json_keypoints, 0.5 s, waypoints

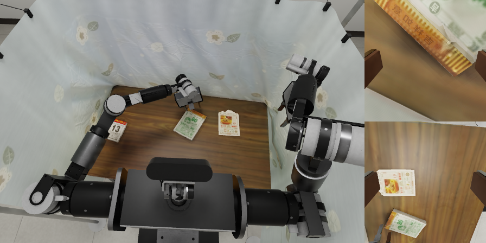R 381 -435 339, 0 2 -100, -100 2 0, 74. L 576 -54 62, 5 -24 -97, -21 94 -25, 74. Camera -92 -7 1182, 45 1 -89, 4 -100 1
{"right": {"points": [380.8, -437.4, 458.6, 428.2, -435.5, 338.7, 334.2, -434.0, 338.5]}, "left": {"points": [569.7, -24.8, 177.7, 566.2, -9.7, 49.8, 586.2, -98.5, 73.3]}}

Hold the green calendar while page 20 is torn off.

{"right": {"points": [443.2, -351.4, 371.7, 515.5, -355.6, 265.1, 432.5, -314.5, 248.7]}, "left": {"points": [569.7, -24.8, 177.8, 566.3, -9.6, 49.9, 586.3, -98.4, 73.3]}}
